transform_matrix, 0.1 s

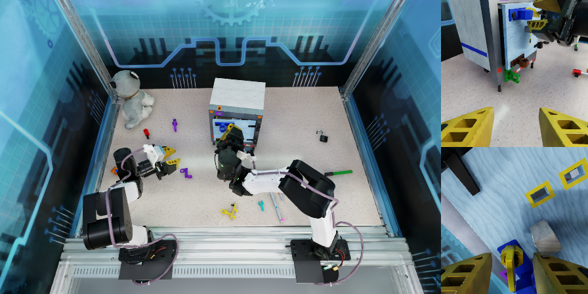R 387 4 204, 99 -13 0, 7 51 -86, 33. L 308 212 149, 51 -85 -14, -85 -52 1, 38. Camera -151 34 984, 51 1 -86, 0 -100 -1
right matrix: -0.113 0.069 0.991 0.387 -0.851 0.508 -0.132 0.004 -0.512 -0.859 0.001 0.204; gripper: 0.033
left matrix: 0.080 -0.854 0.515 0.308 -0.121 -0.521 -0.845 0.212 0.989 0.006 -0.145 0.149; gripper: 0.038

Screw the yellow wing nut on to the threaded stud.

right matrix: -0.097 0.046 0.994 0.386 -0.878 0.466 -0.107 0.004 -0.468 -0.884 -0.005 0.204
left matrix: 0.079 -0.854 0.514 0.307 -0.121 -0.520 -0.845 0.212 0.990 0.004 -0.144 0.149
